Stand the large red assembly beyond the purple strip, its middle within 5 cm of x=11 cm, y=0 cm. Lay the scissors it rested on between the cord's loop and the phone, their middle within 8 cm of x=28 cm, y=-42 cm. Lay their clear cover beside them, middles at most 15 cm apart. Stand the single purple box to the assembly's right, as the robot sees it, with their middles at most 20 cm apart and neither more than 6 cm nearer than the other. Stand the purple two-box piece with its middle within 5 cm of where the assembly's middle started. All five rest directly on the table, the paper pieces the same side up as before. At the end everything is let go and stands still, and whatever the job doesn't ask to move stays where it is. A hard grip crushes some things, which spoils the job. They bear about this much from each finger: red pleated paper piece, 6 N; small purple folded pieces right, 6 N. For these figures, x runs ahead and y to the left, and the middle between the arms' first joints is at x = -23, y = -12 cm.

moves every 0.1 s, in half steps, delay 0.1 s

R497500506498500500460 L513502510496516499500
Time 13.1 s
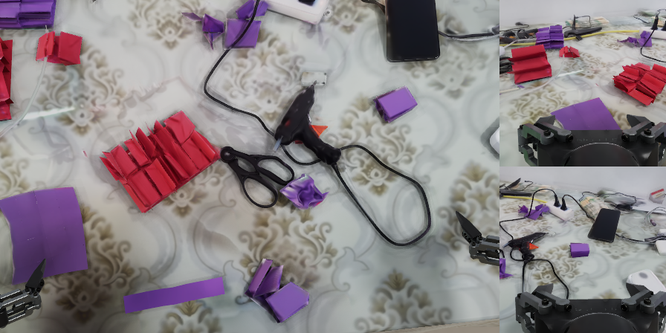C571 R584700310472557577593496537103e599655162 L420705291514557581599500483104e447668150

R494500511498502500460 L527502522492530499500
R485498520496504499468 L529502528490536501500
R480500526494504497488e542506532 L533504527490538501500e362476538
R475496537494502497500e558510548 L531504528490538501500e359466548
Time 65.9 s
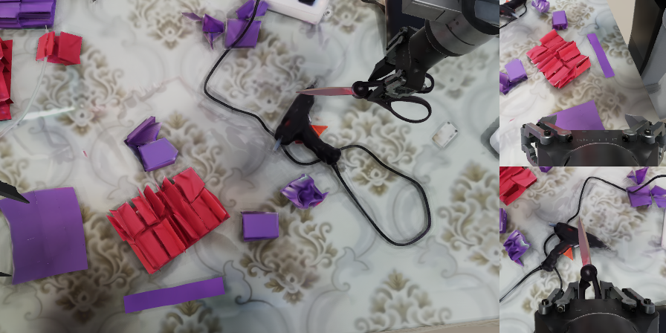C571 R548706352466594503510500599030e608575292 L425701292550586494488500401100e370611212

R560518520500484500490
R571522526500484500490
R556516521500490500490
R552526519500490498490
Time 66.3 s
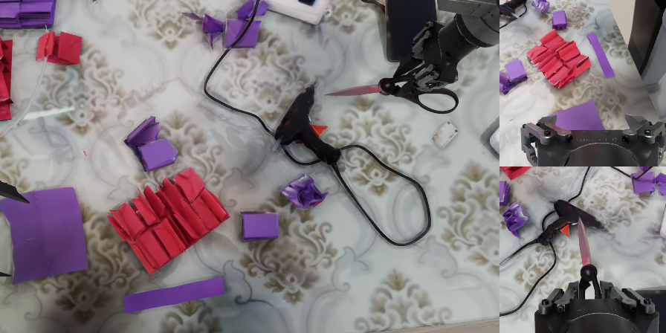C571 R559709355465594499500500600030e611580292 L425701292550586494488500401100e370611212

R556538517500484498490
R560544516500484498490e508546513
R546532516500490498490e511538508
R524530513502494500490
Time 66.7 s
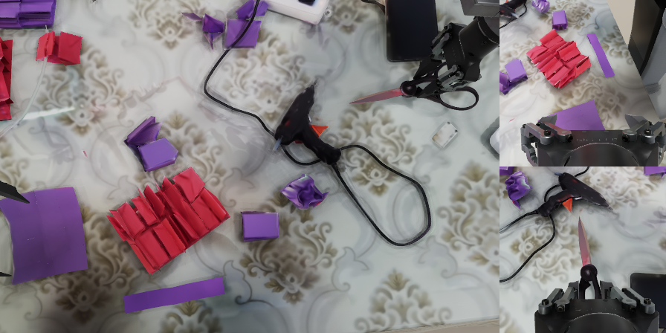C571 R569716357466594496489501599030e611586295 L425701292550586494488500401100e370611212

R513532508502494500490
R512534502500494500490
R507528505500494500490
R507522507
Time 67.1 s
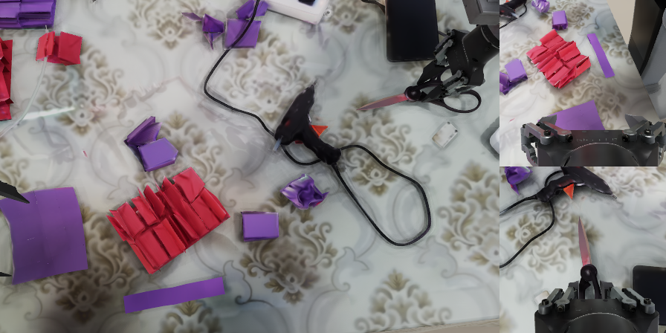C571 R572722358466594494485500599030e611591297 L425701292550586494488500401100e370611212

R505516505500496500490
R506514503
R506512503
R506512503500496498490
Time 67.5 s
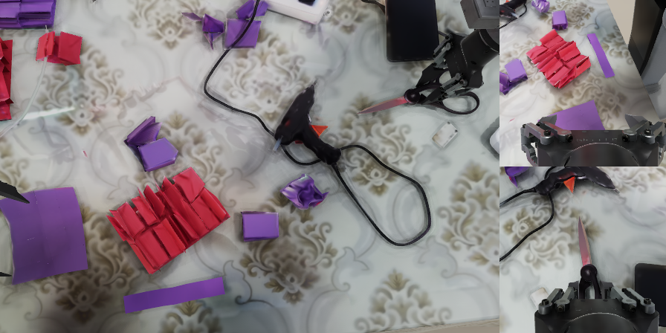C571 R572726359466594494483501599030e610594298 L425701292550586494488500401100e370611212

R503512504
R501510504
R504506503e506508499
Re506506497
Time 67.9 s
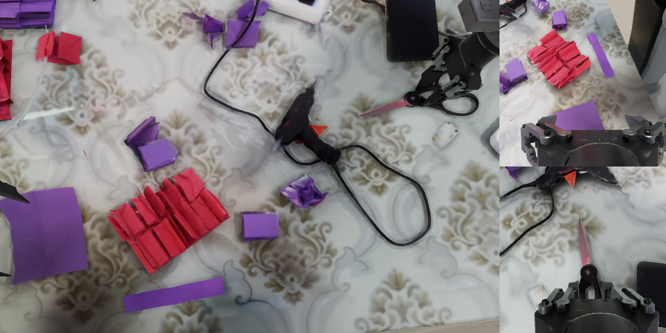C571 R573728359467594493481501598030e609596299 L425701292550586494488500401100e370611212

R504500501
R506500501
R504500501
hold
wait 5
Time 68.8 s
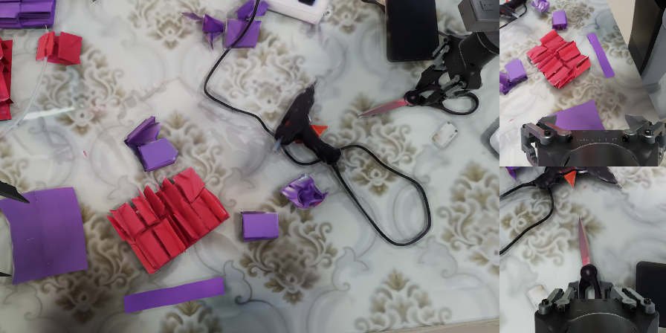C571 R573728359467594493481500598030e610596299 L425701292550586494488500401100e370611212

R500500500500500500518
R500500500500500500518
R500500500500500500515
hold
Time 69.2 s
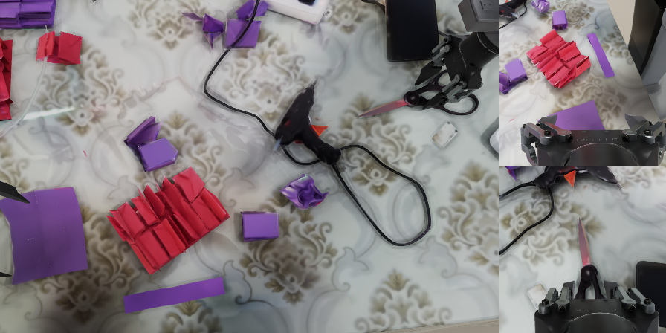C571 R573728359467594493481500598045e610596299 L425701292550586494488500401100e370611212

hold
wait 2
R508480501
R516460502
R525426507
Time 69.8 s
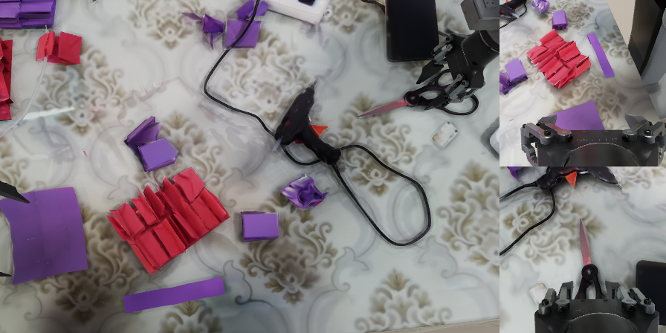C571 R574725359467594493481501598047e611595298 L425701292550586494488500401100e370611212

R531408506
R535396511e540466457
R535398509e540474455
R515438508
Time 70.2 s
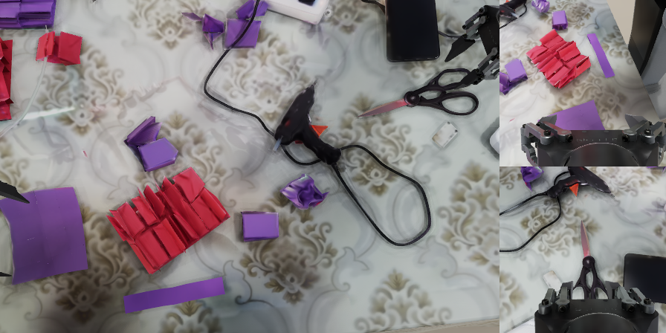C571 R581707360467594492481501598047e616588292 L425701292550586494488500401100e370611212

R501478506
hold
hold
hold
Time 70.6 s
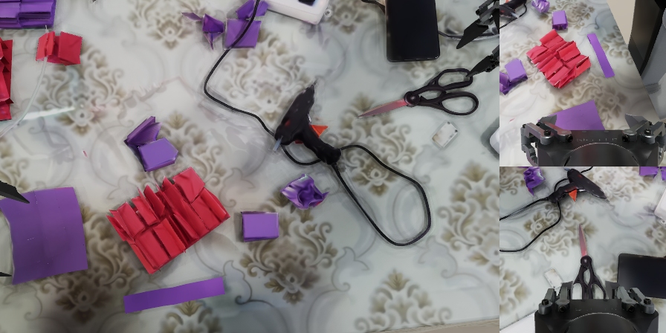C571 R582702361467594493481500598047e619587289 L425701292550586494488500401100e370611212

hold
hold
hold
hold
